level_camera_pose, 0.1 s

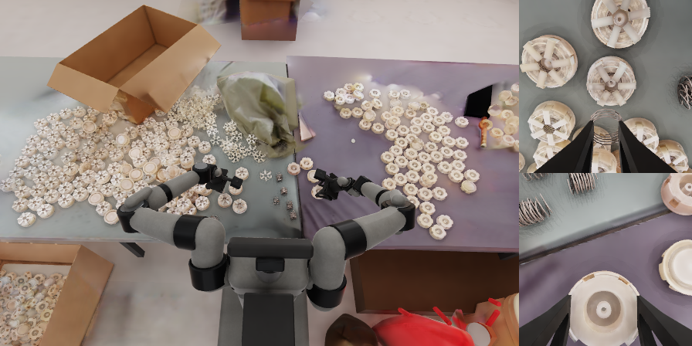R 269 1165 623, -55 82 19, 34 1 94, 51. L -167 1131 611, 9 100 -2, -29 0 -96, 20. Camera 1233, 0 85 52, 100 0 0
R567791406445582519534501594051 L458783403509600498471500404020

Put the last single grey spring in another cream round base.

R561789403446582519533500594044 L458783403509600498471500404013
